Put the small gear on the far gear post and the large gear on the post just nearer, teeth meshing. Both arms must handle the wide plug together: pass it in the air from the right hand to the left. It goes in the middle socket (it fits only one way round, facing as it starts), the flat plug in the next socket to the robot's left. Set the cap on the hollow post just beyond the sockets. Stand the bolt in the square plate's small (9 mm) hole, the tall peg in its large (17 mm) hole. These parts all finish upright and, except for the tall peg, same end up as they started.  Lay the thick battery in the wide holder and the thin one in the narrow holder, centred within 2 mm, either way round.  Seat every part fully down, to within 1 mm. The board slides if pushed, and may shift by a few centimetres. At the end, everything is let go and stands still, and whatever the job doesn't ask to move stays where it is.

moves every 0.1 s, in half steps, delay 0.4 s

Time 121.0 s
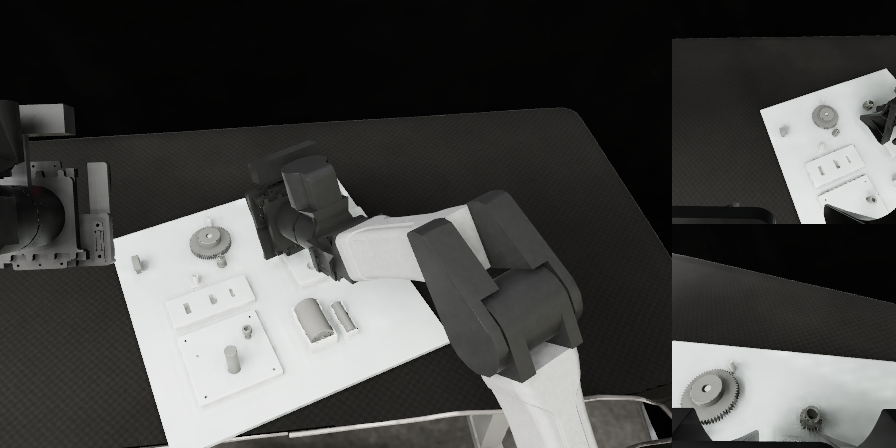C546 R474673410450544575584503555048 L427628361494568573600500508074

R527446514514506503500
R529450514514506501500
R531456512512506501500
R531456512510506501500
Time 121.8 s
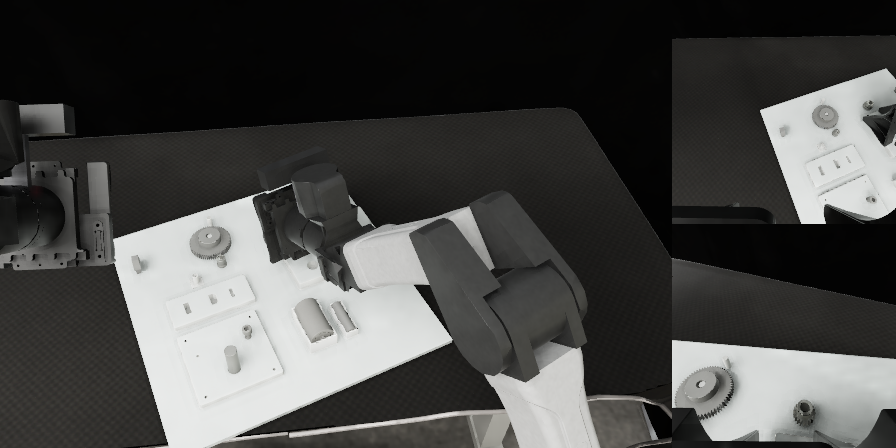C546 R476673411449540576584503554048 L427628361494568573600500508074

R527458512508506499500
R523458510508506499500
R510460507508504499500
R496466504508500501500
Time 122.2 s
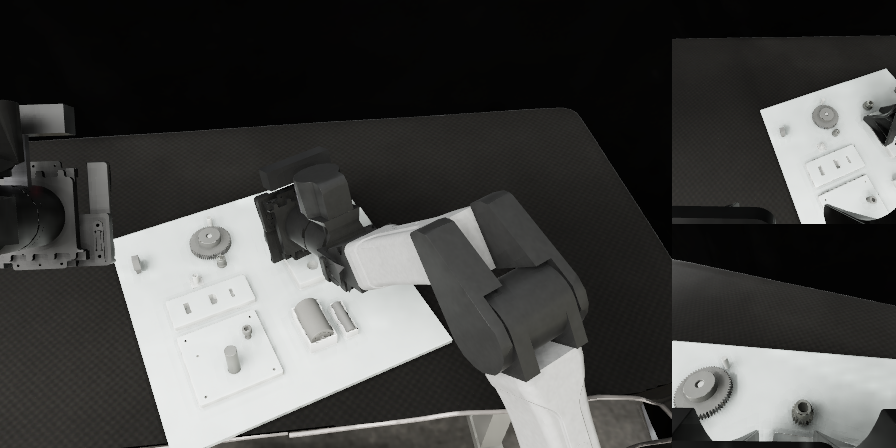C546 R476673411449540576584503554048 L427628361494568573600500508074

R490480499
R492494499
R494500500
R494500500
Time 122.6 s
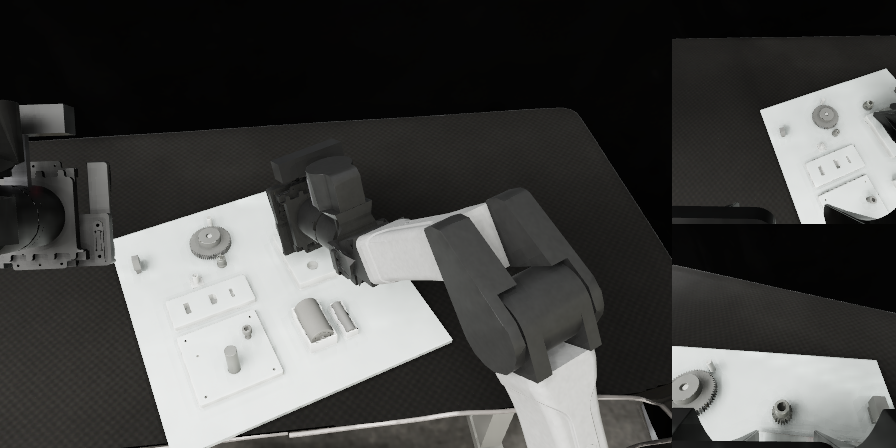C546 R481670412452539579586501552048 L427628361494568573600500508074

R494500500
R494500500
R494500500
R494500500
R496500500
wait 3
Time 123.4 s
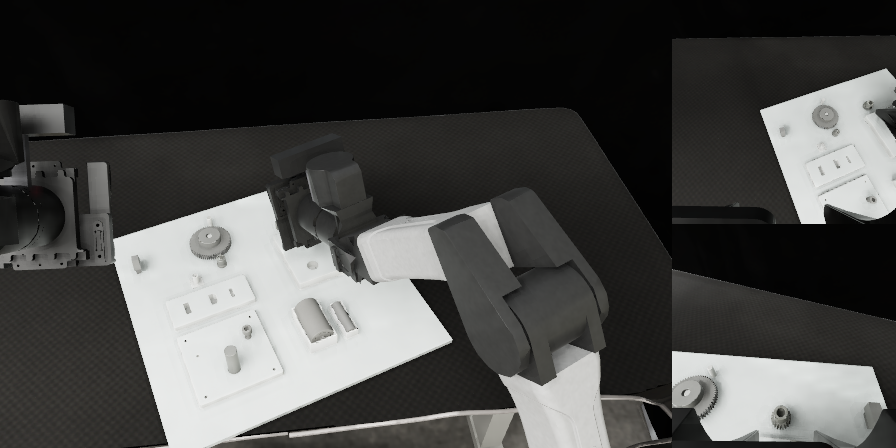C546 R481668413452538579586501552048 L427628361494568573600500508074

R487506513500500500486
R478512524500498500486
R476514526498498500494
R476526526498498500500
R482542521
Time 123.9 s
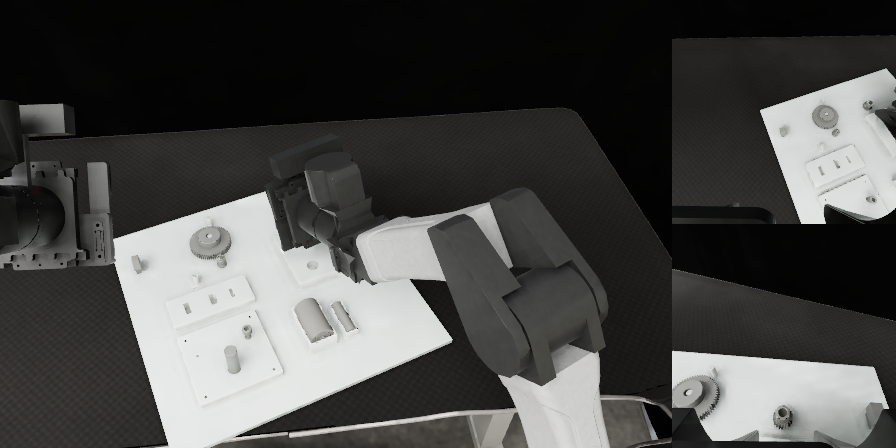C546 R481668412452538579586500552044 L427628361494568573600500508074

R483550519494498498500
R485548515494498498500
R489548507494498498500
R492544503494498498500
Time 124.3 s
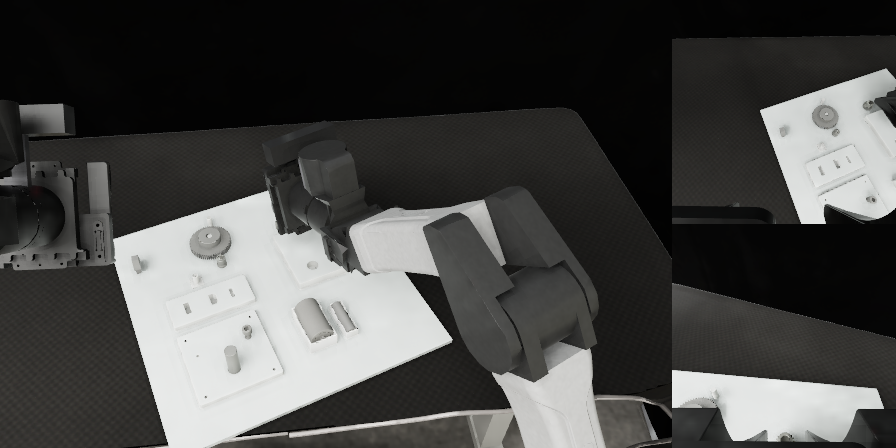C546 R477664417451533580585500552033 L427628361494568573600500508074

R494544504494498498500
R494544504494498498500
R494546506494498498500
R494540506
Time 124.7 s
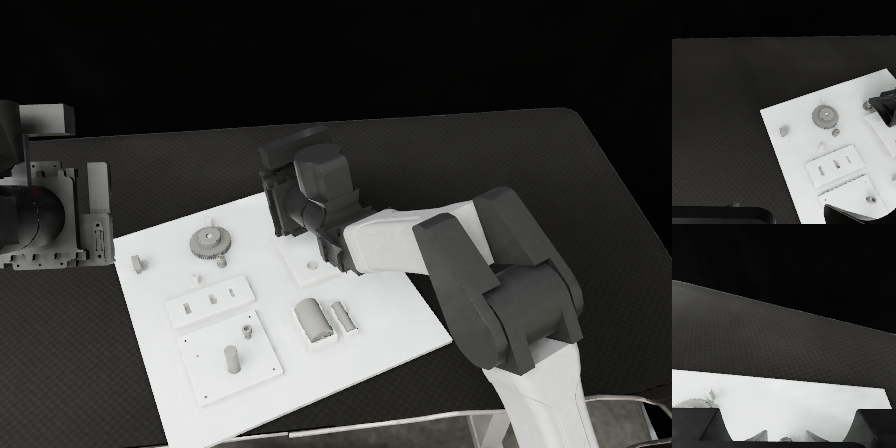C546 R476667418451534580585500552033 L427628361494568573600500508074

R494532506
R494526506
R494524506
R494524506
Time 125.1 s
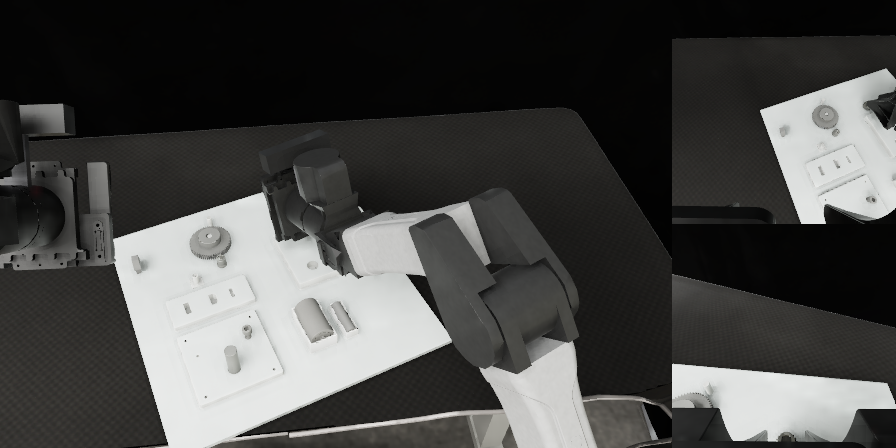C546 R476670418451536579585500552033 L427628361494568573600500508074

R494524506
R494522504
R496516502
R496504502
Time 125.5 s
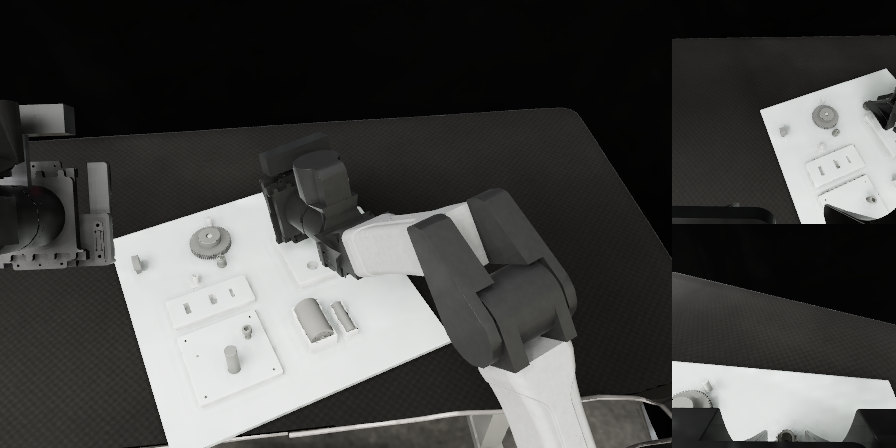C546 R476671418451536579585500552033 L427628361494568573600500508074

R496496502
R498492502
R500496500
hold
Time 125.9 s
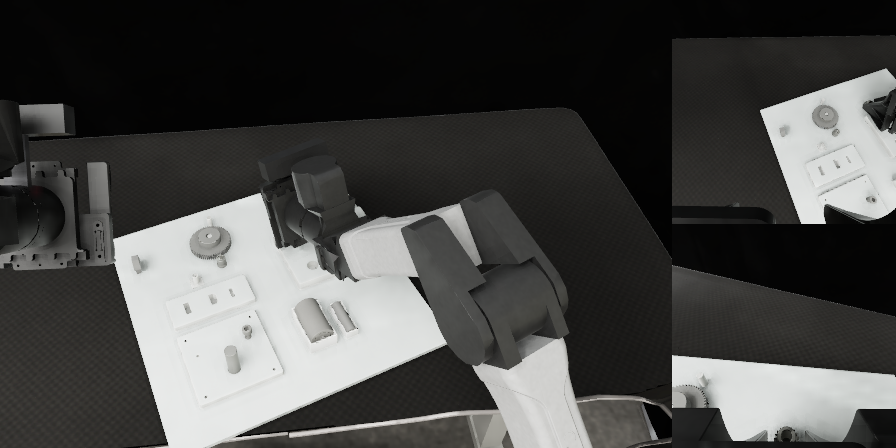C546 R476675418452538579585500552033 L427628361494568573600500508074

hold
R500498500500500500473
R500500500500500500473
R500500500500500500486
R500498500500500500494
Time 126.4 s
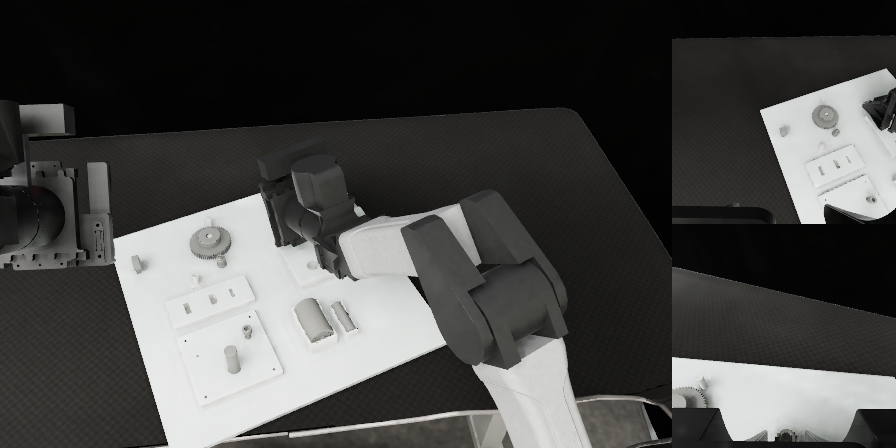C546 R476674419451538579585500552033 L427628361494568573600500508074

R502500500500500500494
R500500500500500500494
hold
hold
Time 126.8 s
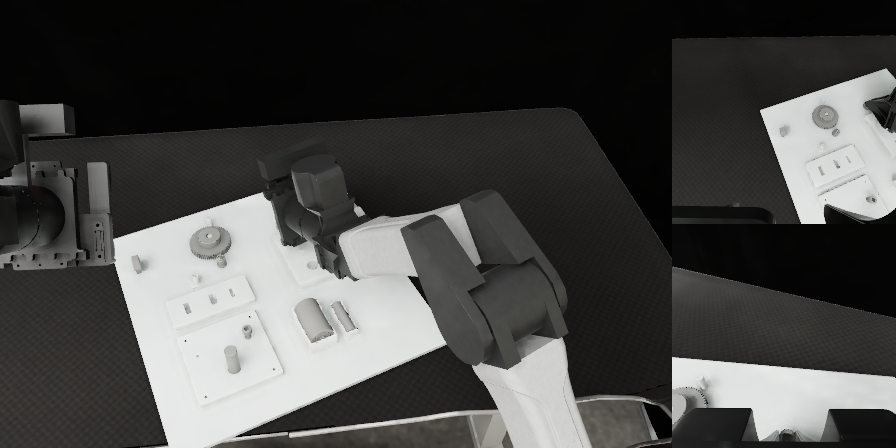C546 R476674419451538579585500552013 L427628361494568573600500508074

R500480502504500502490
R500462502506500504490
R500434504512500507490
R498408504515500509490
R494400498512498507490
R491396489508496505490
R463414489502490500490
R433442489496484498490
R427466486494482496490
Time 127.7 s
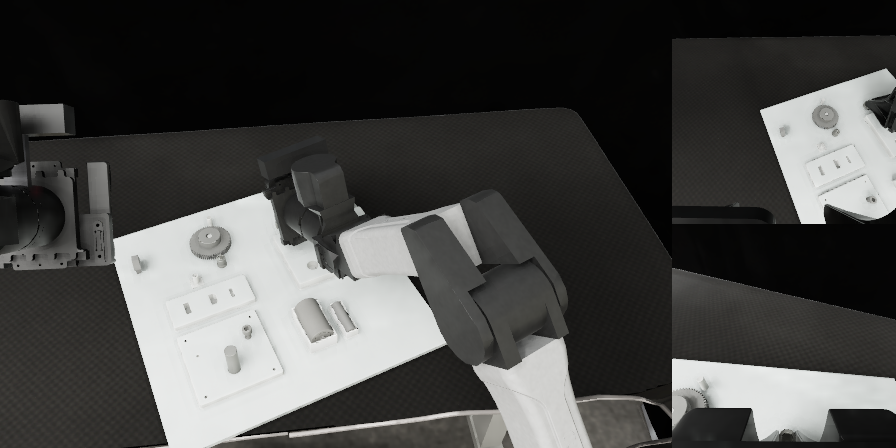C546 R476673419451537579585500552013 L427628361494568573600500508074

R419502482489480491490
R423554480479482484490
R445582480475486480490
R455574485479488482490
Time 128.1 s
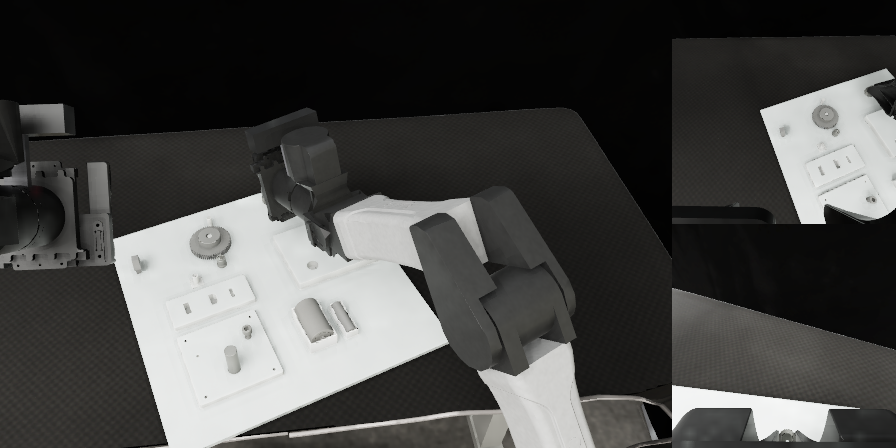C546 R469658420447530579583501555013 L427628361494568573600500508074

R463552489485490487490
R462522501494492494490
R472512500496494496490
R479526492496496496490
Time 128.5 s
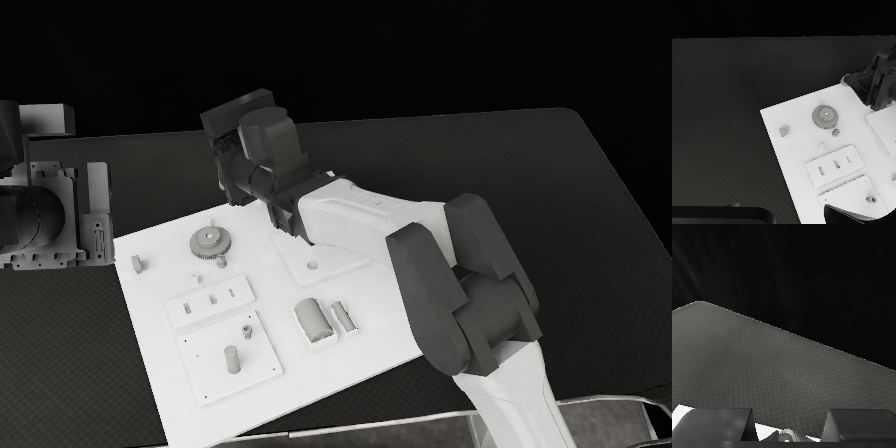C546 R455656420440531574578501563013 L427628361494568573600500508074

R483542489494496494490
R489550489492496493490
R493552489492498493490
R497544492494498494490
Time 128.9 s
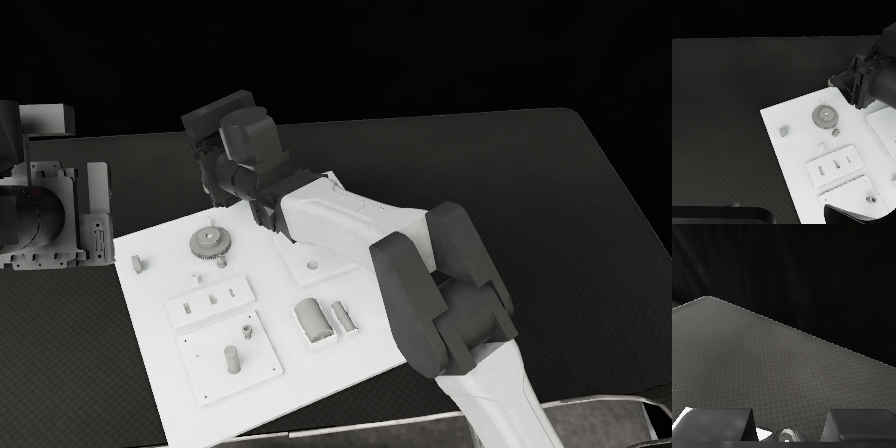C546 R449656421438531572576501565013 L427628361494568573600500508074

R497536492496498494490
R497536490496498494490
R497542490494498494490
R497546490494498494490
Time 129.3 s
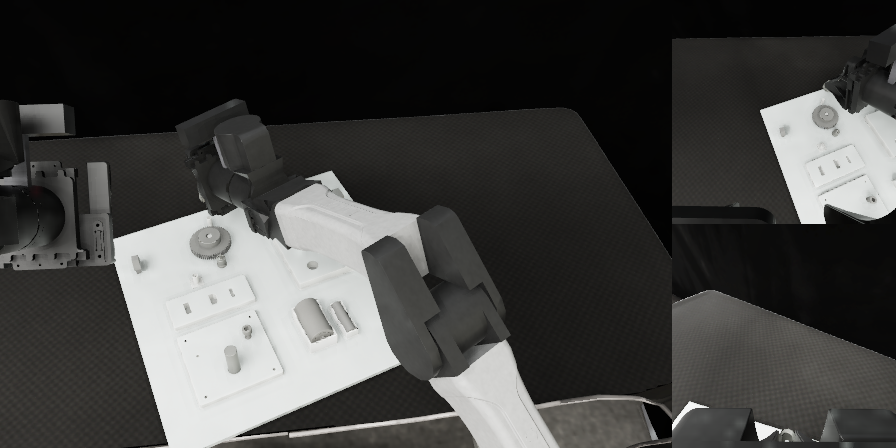C546 R447660420438533571575501566013 L427628361494568573600500508074

R499544490494500494490
R501538492494500496490
R501532492496500496490
R502530494
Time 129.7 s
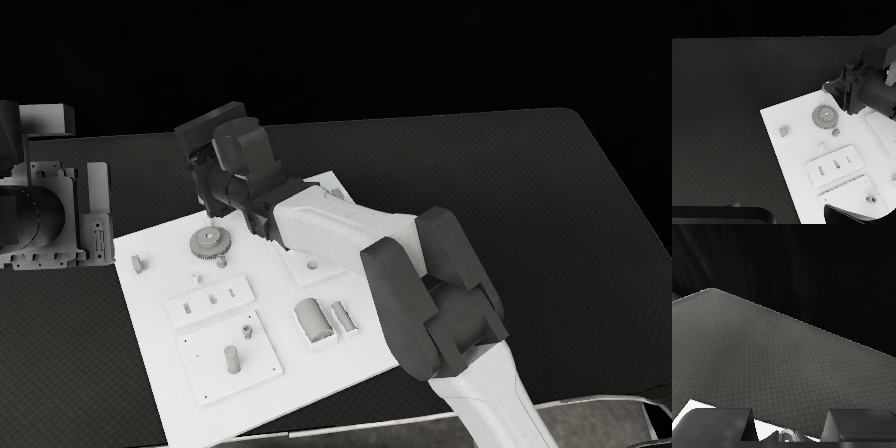C546 R447661420437534570575501566013 L427628361494568573600500508074

R502530494
R502530494
R502530494
R502530494496500496490
R504524494
R502514496
hold
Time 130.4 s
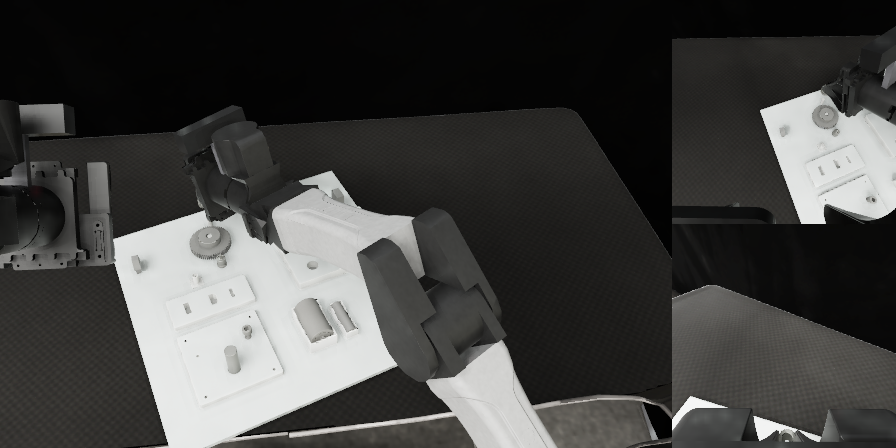C546 R446663420437534570575501567013 L427628361494568573600500508074

R500494502
R500492502
R500492502
R500492502
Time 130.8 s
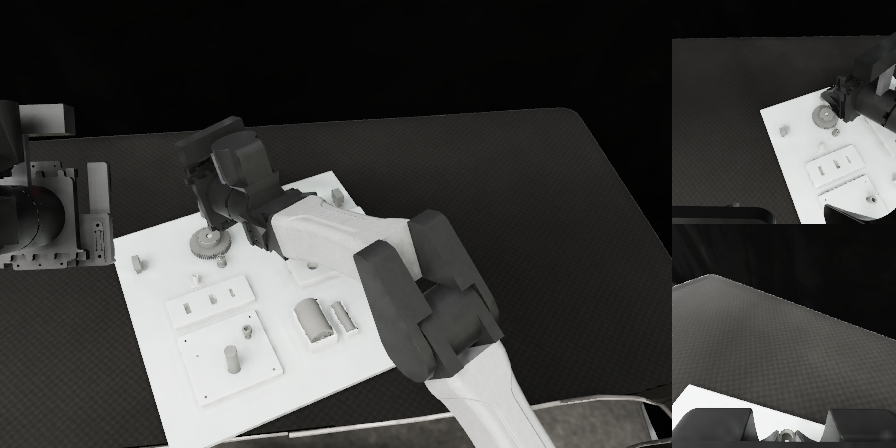C546 R447667418438537569574501567013 L427628361494568573600500508074

R500492502
R500492502
R500492502
R500492502
R500494502
R500498502
R500502502
R502508502502500498490
R502512502
R502518500
R502522500
R502526498
R502532498
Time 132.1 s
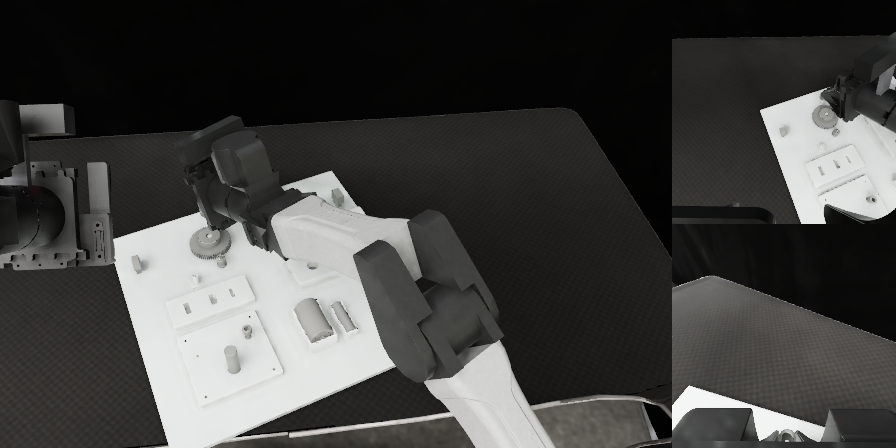C546 R447667419438536569574500567013 L427628361494568573600500508074

R504536496
R504538496
R504534494
R504530496
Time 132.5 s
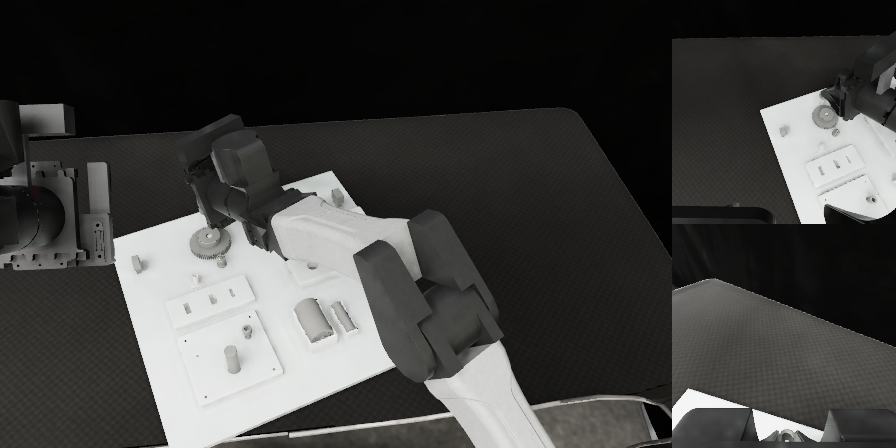C546 R446666419437535570574499567013 L427628361494568573600500508074

R504528496
R504528496
R504528496
R504526496
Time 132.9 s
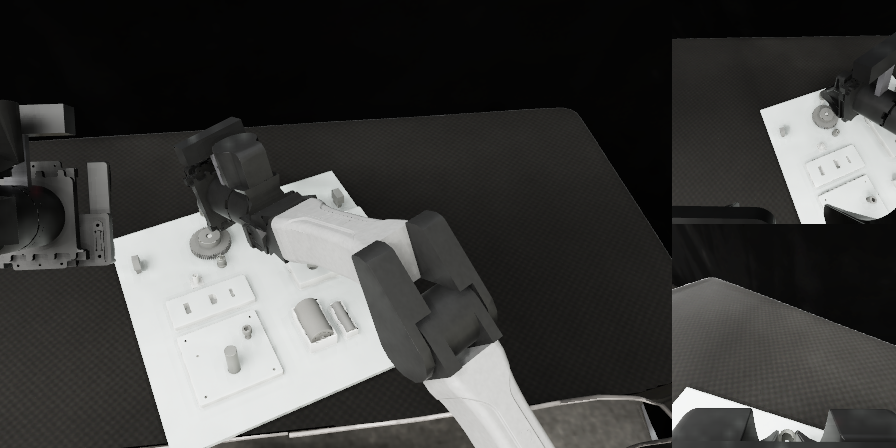C546 R446667419437535570574499567013 L427628361494568573600500508074

R504520496
R502508498
hold
hold
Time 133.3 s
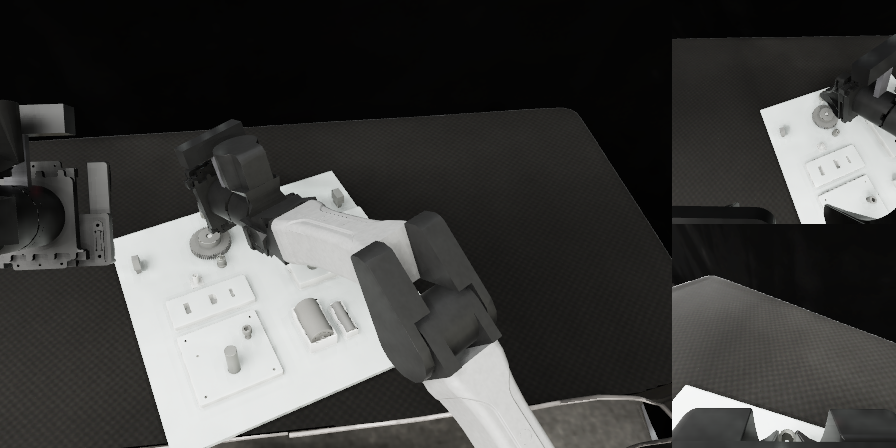C546 R446669419437535569574499567013 L427628361494568573600500508074

R500496500
R500496500
hold
hold
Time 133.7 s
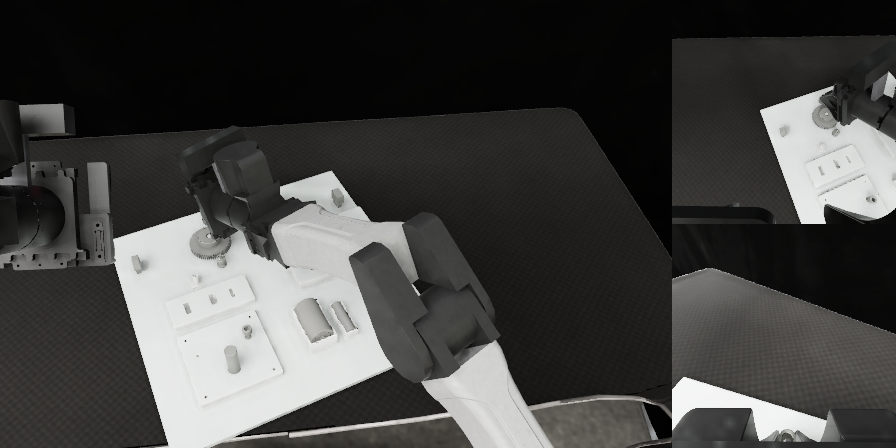C546 R447671419438537569574499567013 L427628361494568573600500508074

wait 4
R500502500
R500506500
R500510500
R500514502
R500516502
R500520500
R500520500
R502520500
R500516500
R500512502
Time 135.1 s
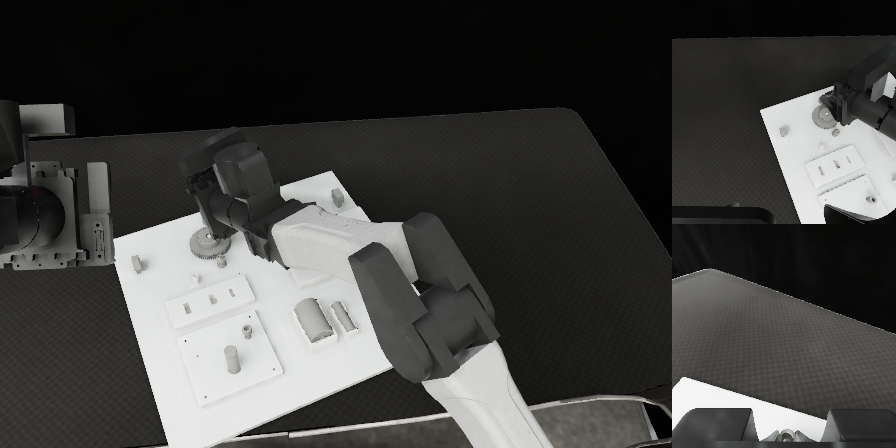C546 R447672419438536569574499567013 L427628361494568573600500508074

R500512502
R500512502
R500510500
R500506500
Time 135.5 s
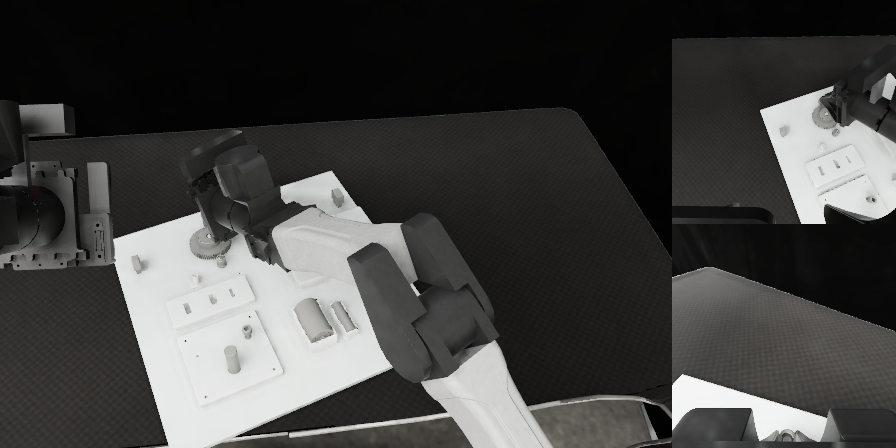C546 R447673419438537569574499567013 L427628361494568573600500508074

R502506500
R502506500
R502506500
R502506498
R502506498
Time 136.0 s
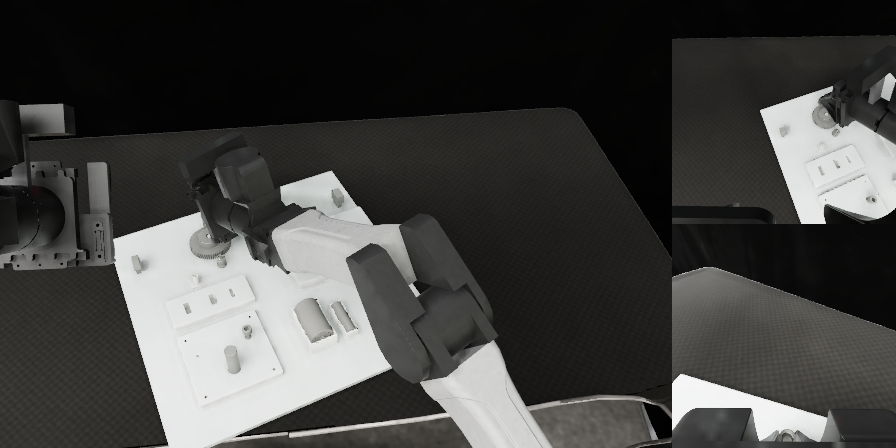C546 R447673419438536569574499567013 L427628361494568573600500508074

R502506498
R502506498
R502506498
R502506498
R502506498
R502508498
R502508498
R502508498
R502508498
R502508498
R502508498
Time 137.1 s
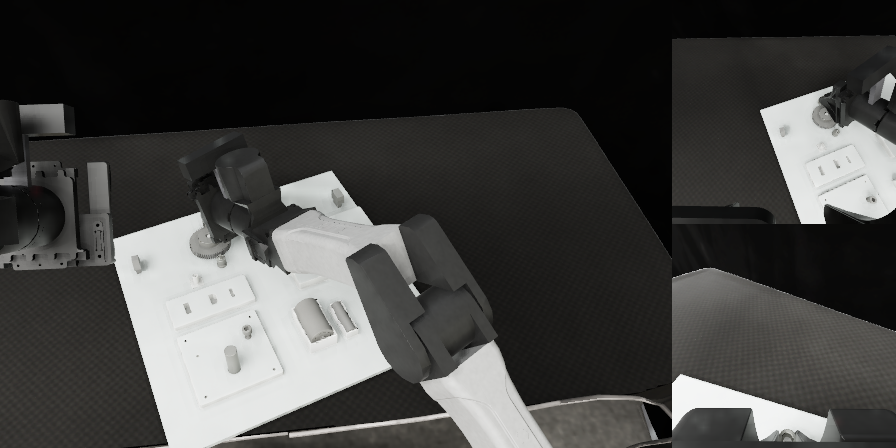C546 R447673419437536569574499567013 L427628361494568573600500508074

R502508498
R502508498
R502508498
R502508498
R502508498
R502506498
R502506498
R502506498
R504508496
R504510496
R504510496
R504510496
R504510496
R504510496
R504510496
R504510496
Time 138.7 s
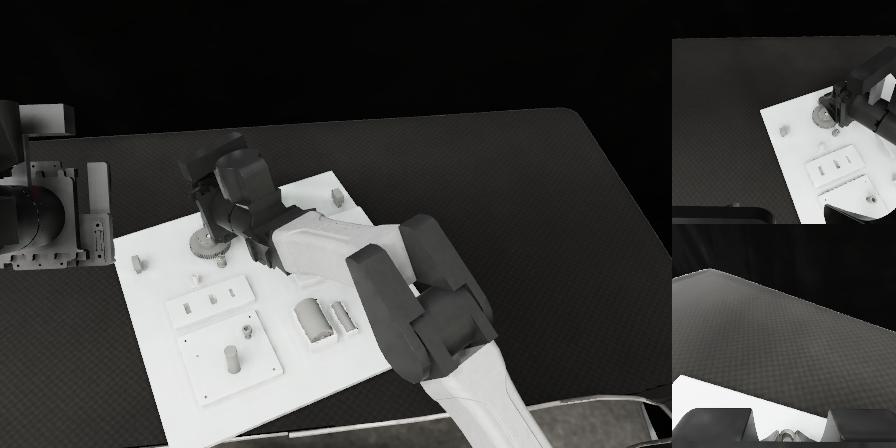C546 R447673419437535570574499567013 L427628361494568573600500508074

R504510496
R504510496
R504510496
R504510496
R504510496
R504510496
R504510496
R504504496498498498514
R504498496498498498514
R504498496498498498514
R499498490
R497486490498498500500
R497474490500498500500
R497452492502496502500
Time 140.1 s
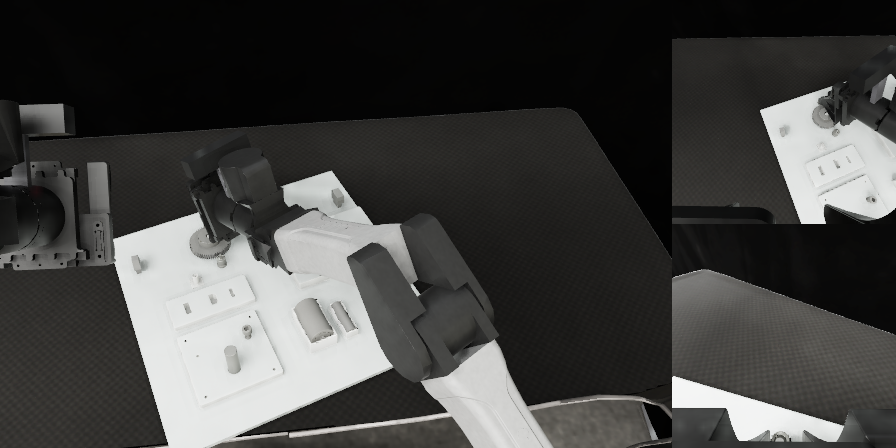C546 R448673420438535571575498566028 L427628361494568573600500508074

R497432492504496504500
R495410492508496507500
R492386493511496509500
R500364500517498515500
